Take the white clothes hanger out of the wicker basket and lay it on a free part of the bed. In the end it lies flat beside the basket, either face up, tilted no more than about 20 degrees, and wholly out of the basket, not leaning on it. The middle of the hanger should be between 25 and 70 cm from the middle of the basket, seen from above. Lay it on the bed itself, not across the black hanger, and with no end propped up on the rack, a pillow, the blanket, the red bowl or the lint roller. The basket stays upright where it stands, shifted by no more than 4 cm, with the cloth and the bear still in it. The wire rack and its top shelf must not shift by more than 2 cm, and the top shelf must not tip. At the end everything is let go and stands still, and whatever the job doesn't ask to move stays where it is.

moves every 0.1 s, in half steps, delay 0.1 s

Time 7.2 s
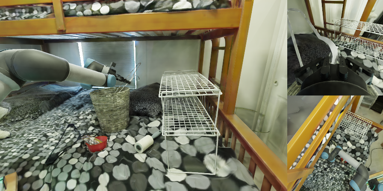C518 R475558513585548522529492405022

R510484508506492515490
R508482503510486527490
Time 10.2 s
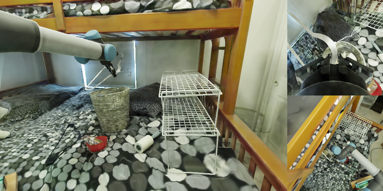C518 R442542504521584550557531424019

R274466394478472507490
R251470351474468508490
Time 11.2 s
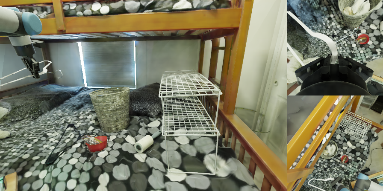C518 R357533443498597524583515446019

R489506488
R498506499
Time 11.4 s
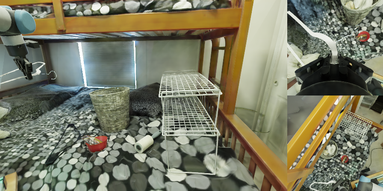C518 R354533439497597523584515448019

R498506499
R498506499
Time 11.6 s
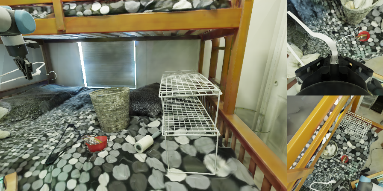C518 R354533439497597523584515447019

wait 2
R497522509497498497490
R486572535496494488490
R468642567491490478490
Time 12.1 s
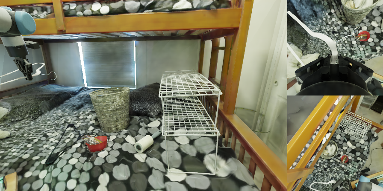C518 R354535440498597522584514448019

R447712585490488467490
R428762581488484460490
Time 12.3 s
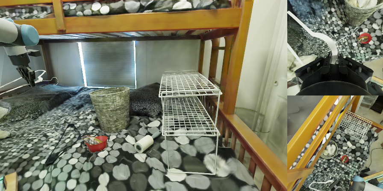C518 R350549447505598520587506451019

R413788555490482456490
R440692526493488472490
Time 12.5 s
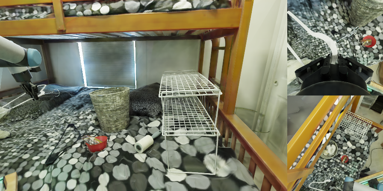C518 R344572454516597518589493455019

R444682504497488472490
R444680491499488472490
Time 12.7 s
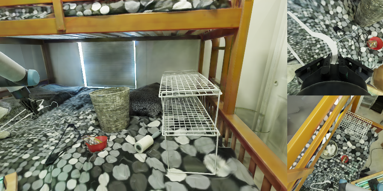C518 R338591456525595517590484459019

R435710480499484466490
R460634480499490478490
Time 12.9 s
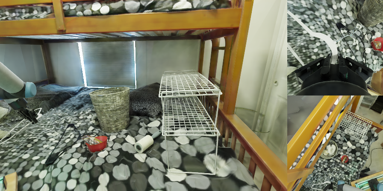C518 R332608455533593518590475463019

R484564486499496489490
R496522494
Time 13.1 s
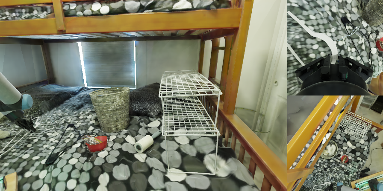C518 R329619454538590519589469466019

R501508496
R501508498
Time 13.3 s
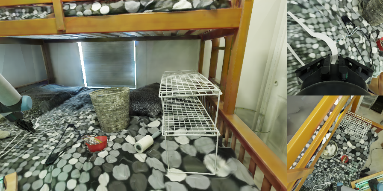C518 R328620453539590519589469466019

R501508498
R500506500
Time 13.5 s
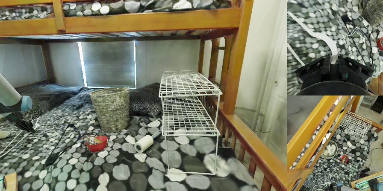C518 R328620453539590519589469466019

hold
hold
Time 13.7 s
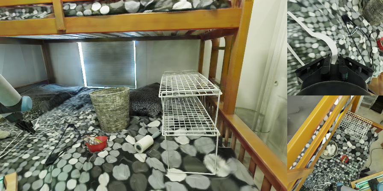C518 R328621453539590519589469466019

hold
hold
R500500500500500500526
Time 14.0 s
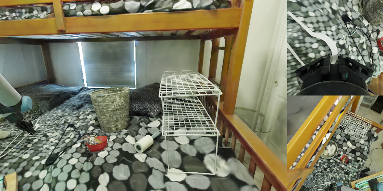C518 R328621453539590519589469466019

R500498500500500500526
R500498500500500500526
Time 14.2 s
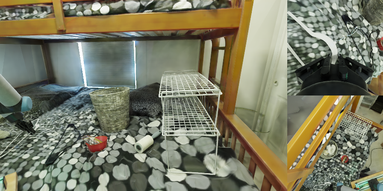C518 R328621453539590519589469466024

R500498500500500500516
R500490500
